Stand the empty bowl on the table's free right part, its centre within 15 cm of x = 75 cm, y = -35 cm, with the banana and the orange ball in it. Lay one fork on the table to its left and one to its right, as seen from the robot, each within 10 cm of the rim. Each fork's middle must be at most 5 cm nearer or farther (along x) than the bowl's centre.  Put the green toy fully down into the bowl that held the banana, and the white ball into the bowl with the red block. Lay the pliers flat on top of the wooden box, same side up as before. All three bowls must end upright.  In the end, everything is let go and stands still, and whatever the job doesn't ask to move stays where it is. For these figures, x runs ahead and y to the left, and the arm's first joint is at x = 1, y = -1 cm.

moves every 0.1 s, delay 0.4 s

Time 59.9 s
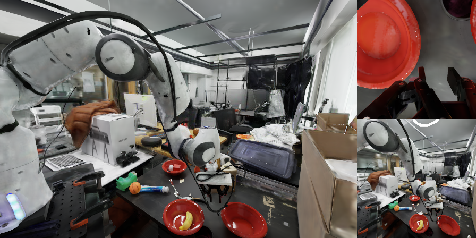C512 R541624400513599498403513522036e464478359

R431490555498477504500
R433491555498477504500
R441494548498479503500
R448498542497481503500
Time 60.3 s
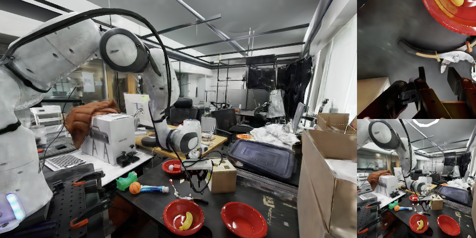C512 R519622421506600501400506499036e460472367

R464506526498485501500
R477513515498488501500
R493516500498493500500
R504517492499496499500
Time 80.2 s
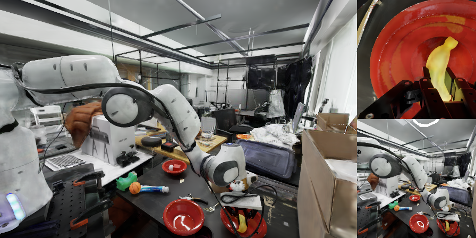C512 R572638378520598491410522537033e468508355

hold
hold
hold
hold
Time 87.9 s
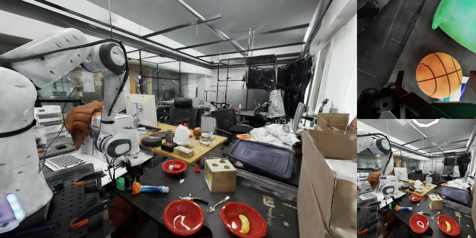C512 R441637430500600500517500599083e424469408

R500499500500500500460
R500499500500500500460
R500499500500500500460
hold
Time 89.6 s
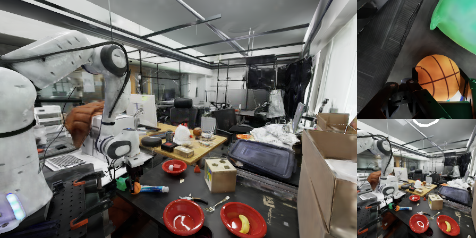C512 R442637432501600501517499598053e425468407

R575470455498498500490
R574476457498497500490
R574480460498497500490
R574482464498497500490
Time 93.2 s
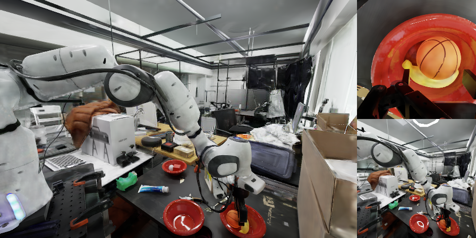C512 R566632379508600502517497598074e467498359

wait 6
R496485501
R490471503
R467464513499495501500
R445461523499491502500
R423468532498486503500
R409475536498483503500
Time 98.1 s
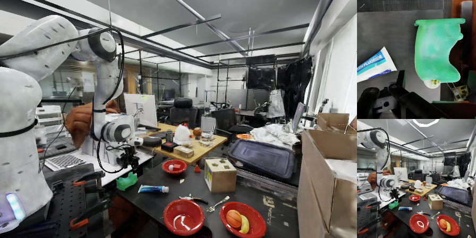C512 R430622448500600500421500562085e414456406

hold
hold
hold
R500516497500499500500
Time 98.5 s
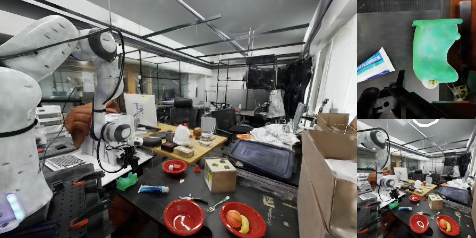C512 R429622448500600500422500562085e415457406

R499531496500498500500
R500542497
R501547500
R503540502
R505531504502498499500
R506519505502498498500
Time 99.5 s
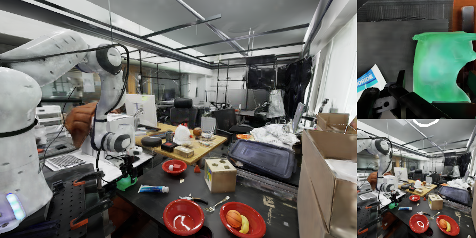C512 R427637445498600497421500561085e417469412

R505501502502498498500
R504501501502498498460
R503501500501498499460
R501501499500499499460
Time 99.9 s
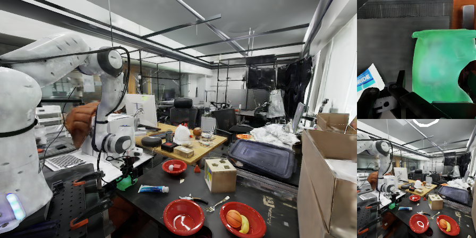C512 R428638446498600498421500561085e417470413

R500500500500499499460
R500499500500499499460
R499500501500500500460
R499500501500500500460
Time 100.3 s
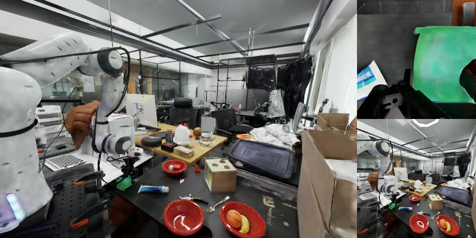C512 R429638447499600500421500561061e417471413

R499500501500500500460
hold
hold
hold
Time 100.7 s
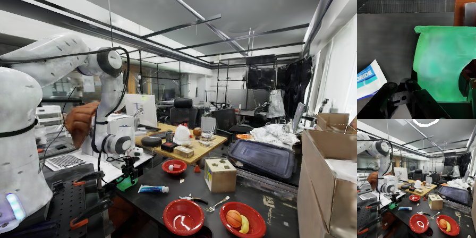C512 R429638447500600499420501560055e416470413

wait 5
R501485499
R503470497
R519454484500501504490
R533441470499502507490
R547436454498502511490
R556436445498502513490
R559440440499502513490
R557445440499501513490
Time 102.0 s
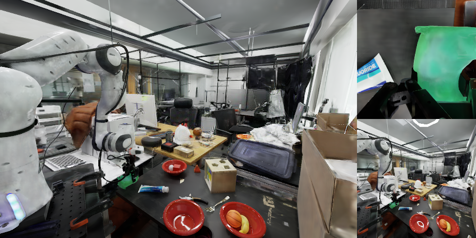C512 R433632446500600500420500560055e421465407

R554454441499500513490
R553461443498500513490
R555472445499500513490
R557481448499501513490
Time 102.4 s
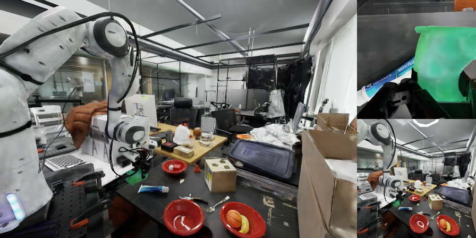C512 R453617430489599499422492562055e437453386

R559492451500502514490
R559501454500502515490
R559513457501502515490
R560522459502503515490
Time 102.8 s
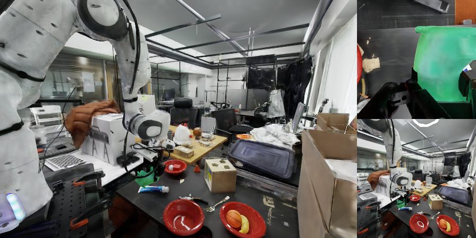C512 R473610411478598496423485563054e446449367

R557530463502503515490
R554534467502503514490
R545539477502503512490
R537542485503503510490
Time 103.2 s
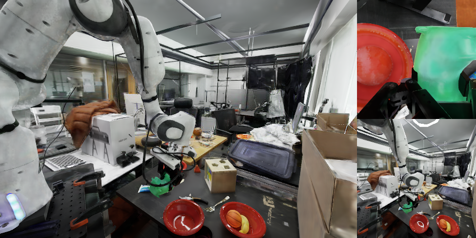C512 R491611394468594494426479564054e453455357

R523541496503502507490
R513538503503502506490
R506527508503502505490
R504518508503502504490
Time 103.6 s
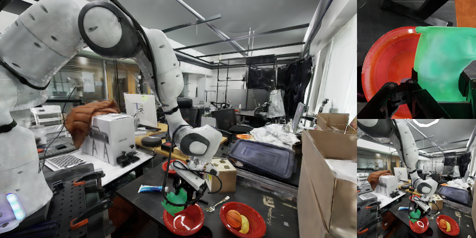C512 R506622381459591493429473565054e462470352

R504506508503502503490
R503499507502501503490
R502495507502501503490
R501494507502501503490
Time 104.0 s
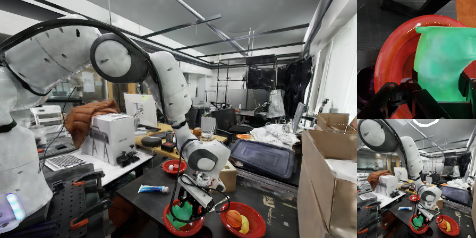C512 R508633380457590494430470565054e466481352

R500494506502501503518
R499494506502501503518
R499495506502502502518
R499496505502501501510
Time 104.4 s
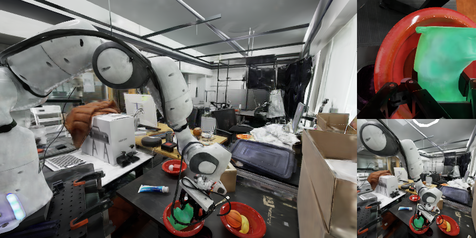C512 R509635380457590494430470565054e467484352

R499498503
R499499502
hold
hold
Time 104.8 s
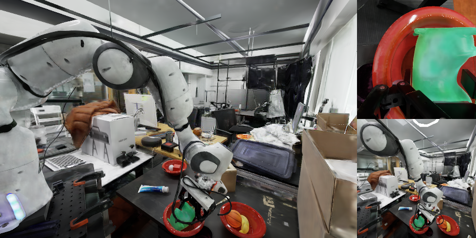C512 R509633381455589496431468565072e467484353

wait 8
R508480503
R516462506
R517444527498511487493
R514433546496522473493
R500442566494530465487
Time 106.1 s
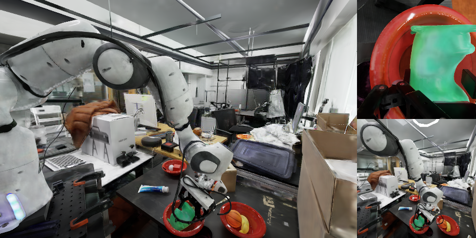C512 R509633382455589497431468565071e466482353

R483453577493532462492
R476484578493532463487
R478508570494530464493
R485515546496522473495
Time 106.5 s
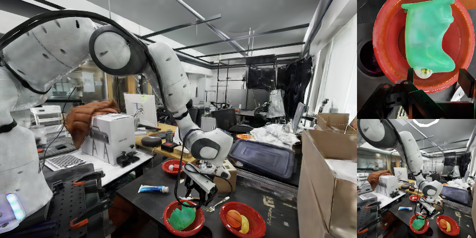C512 R519619395473596502437481575062e461472359

R497524524497516479495
R509530508498514482495
R516526492499510487495
R516521487499506491500
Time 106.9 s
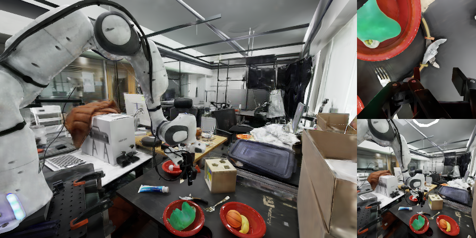C512 R511617420508600499459504591049e449463379

R512510491500503496500
R510500496501501498500
R508497501
R506497502
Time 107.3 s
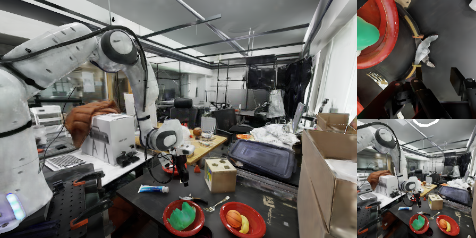C512 R511624420520598495469511595043e443468393

R504498502
R503498502
R502498502
R502498502
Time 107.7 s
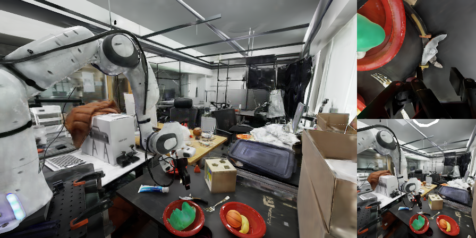C512 R513624419521598495470511595043e443470394

R501499502
hold
hold
hold
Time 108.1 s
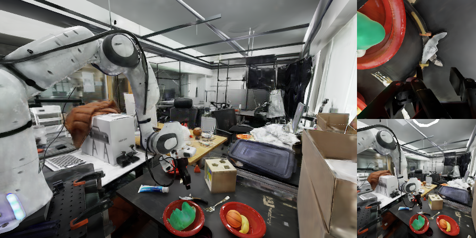C512 R514624419521598495470511595043e443470393

hold
hold
hold
hold
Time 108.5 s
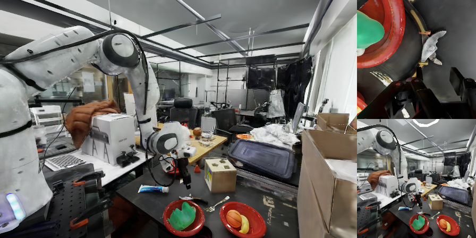C512 R514624419521598496470510595043e444470393

R496513497501501501500
R492527494503501501500
R493539492503501501500
R496548491503501501500
R501544494
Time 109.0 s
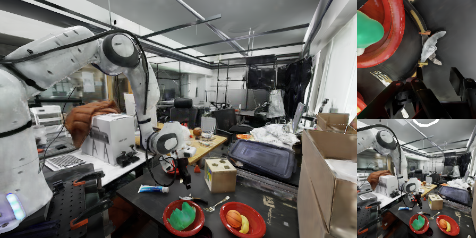C512 R514624419521598496470510595043e444471393

R506537499
R508528502
R508521503
R506515502
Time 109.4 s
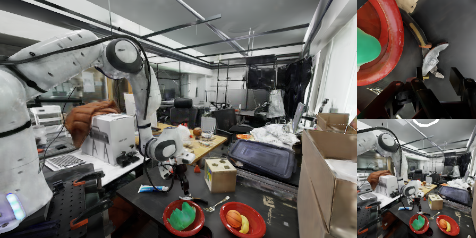C512 R511634417519598499472507596043e447476392

R504511501
R503509500
R502508500
R502507500
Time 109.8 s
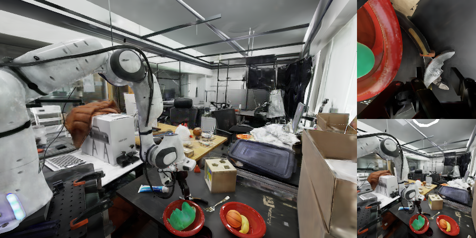C512 R512639417519598499472506596043e450481392

R502507499
R501505499500499499460
R501503499500499499460
R501501499500499500462
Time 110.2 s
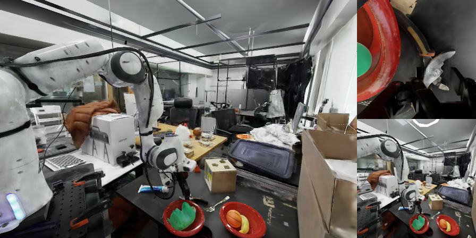C512 R513640417519598499472506596043e450483392

R501499499499499500472
R501499499499499500475
R501499499499500500475
R501499499499500500475
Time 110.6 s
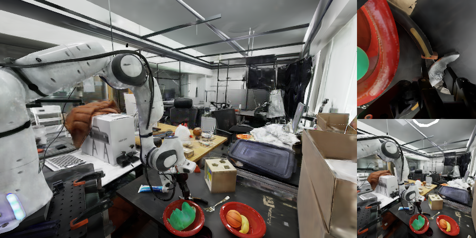C512 R513642417520598500471506596026e450484392

hold
hold
hold
hold
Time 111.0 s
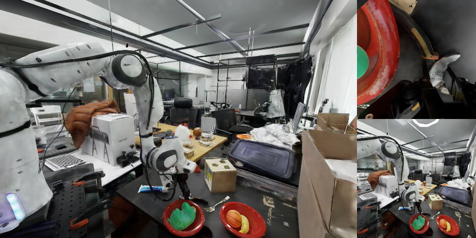C512 R513642417520598500470506595026e450484392

hold
hold
hold
hold
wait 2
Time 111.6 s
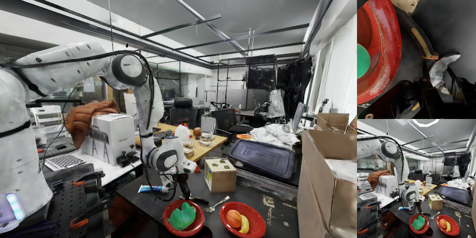C512 R514642417520598500471506595026e450485392

hold
hold
hold
R495498507
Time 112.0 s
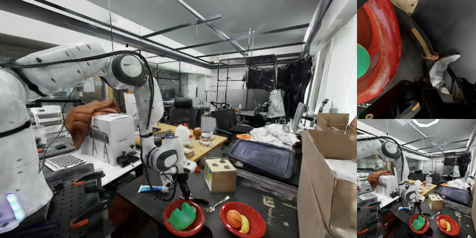C512 R513642417520598499471507595026e450485393

R490497515
R487493522
R485490525
R489478523
R492467519
R496450510
R496436502500503501490
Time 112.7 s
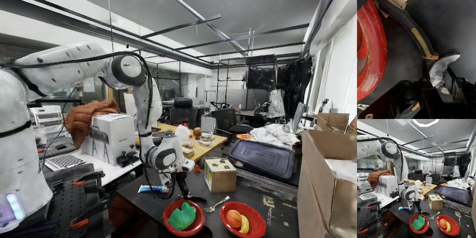C512 R510641422520598499469507595026e447484395

R495424496500501501490
R492417493500499501490
R493415490500497502490
R494415487500495502490
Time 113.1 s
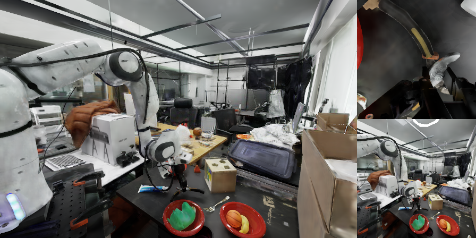C512 R510632429521598500468507595026e443476397

R509426482500494502490
R524438476500493501490
R542460488500493501490
R553479503500493501490
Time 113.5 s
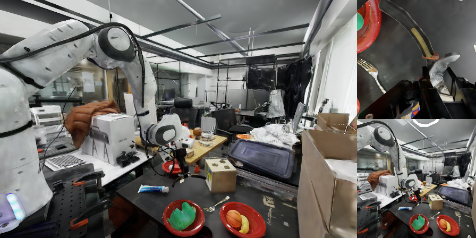C512 R512610429521598500468506595026e439461391

R560494524500492500490
R564503539500492500490
R566511548500492499490
R569515551500493499490
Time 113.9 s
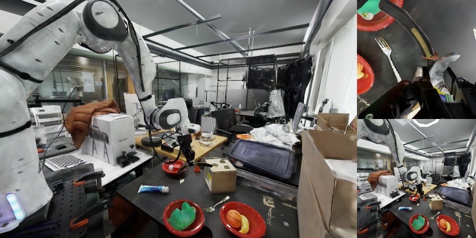C512 R522594425520598501463506593026e438452384

R569517549500493499490
R568518546501494499490
R564519540501495499490
R560521535501497499490
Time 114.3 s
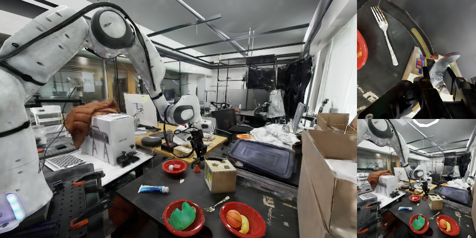C512 R537593437519598502457507590026e445461384

R549526526
R540530519
R530528511502500498490
R523524505503500498490
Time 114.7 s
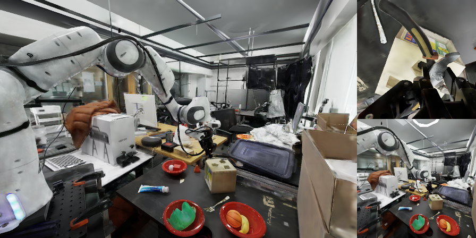C512 R551596449518598502452507587026e451478388

R519515501503500498490
R516506498
R514501497
R512499497
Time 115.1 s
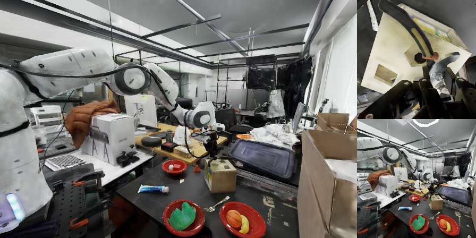C512 R557604454518598502450508587026e454493390

R511499497
R510500497
R508501496501501500514
R506501496500501500512
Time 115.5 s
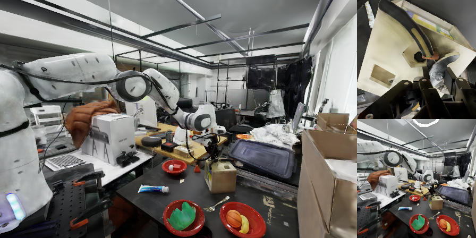C512 R558606454519598503450508586026e454498389

R503501498500500500512
hold
R498503500
R498503500
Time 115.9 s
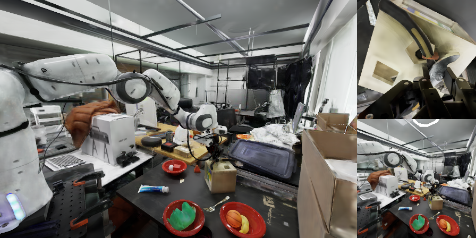C512 R561606454519598504451506587034e455499388

R499502499
hold
hold
hold
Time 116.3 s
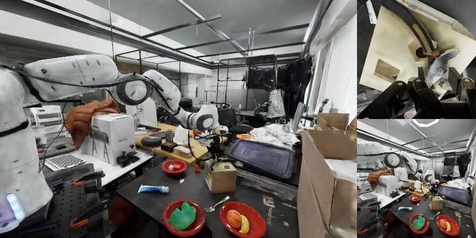C512 R561606454519598505451505587038e455500388

hold
hold
hold
hold
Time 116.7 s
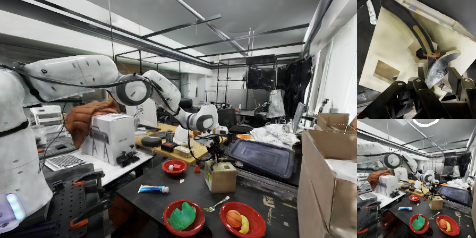C512 R561606454519598504450506587038e455499388

hold
R495477498
R490454496
R483435480500501500511
R475423464499501500511
R473440453499501501518
R472460446499501501509
R475482456499500501511
R479496469
